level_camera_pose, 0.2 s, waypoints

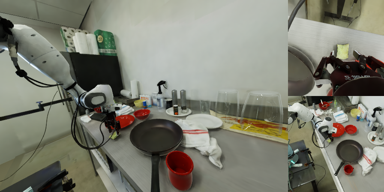R -260 363 572, 0 100 -1, -84 1 55, 74. Camera 394, -3 22 98, 99 13 0
R435591393500600499416501555074

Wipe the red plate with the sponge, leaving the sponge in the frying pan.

R435593392500600500416500554074
